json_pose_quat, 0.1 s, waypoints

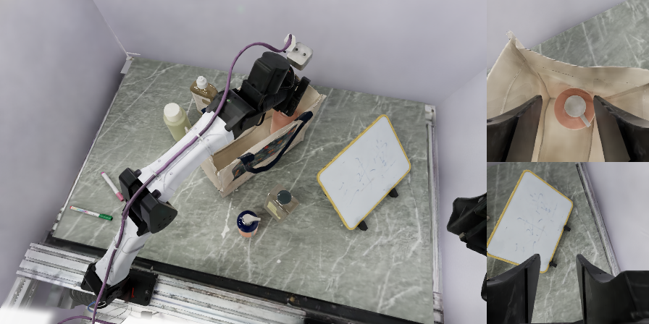R 290 -374 384, 85 -21 -48, -24 -97 0, 43. L 569 -46 225, 79 -41 -46, -47 -88 -2, 60. Camera 127 -34 811, 35 10 -93, 22 -98 -2
{"right": {"position": [0.290, -0.374, 0.384], "rotation": [0.061, 0.855, -0.103, 0.505], "gripper": 0.043}, "left": {"position": [0.569, -0.046, 0.225], "rotation": [0.118, 0.827, -0.209, 0.508], "gripper": 0.060}}

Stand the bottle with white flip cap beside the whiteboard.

{"right": {"position": [0.289, -0.374, 0.384], "rotation": [0.059, 0.855, -0.101, 0.505], "gripper": 0.044}, "left": {"position": [0.571, -0.062, 0.170], "rotation": [0.109, 0.844, -0.197, 0.488]}}
